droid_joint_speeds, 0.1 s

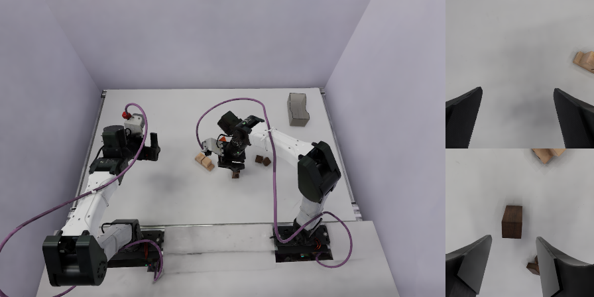R joints 40 104 82 -57 -15 -50, 263 -61 106, -2 31 -95, 100 4 -1, 55. L joints -1 59 41 -18 13 4, 310 263 168, 78 -25 -57, -25 -96 8, 91. Camera -166 18 952, 51 -4 -86, -4 -100 3

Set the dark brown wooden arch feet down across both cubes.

[0.21, 0.44, 0.46, -0.44, 0.44, 0.15, 0.38, 0.00, 0.00, 0.00, 0.00, 0.00, 0.00, 0.00]
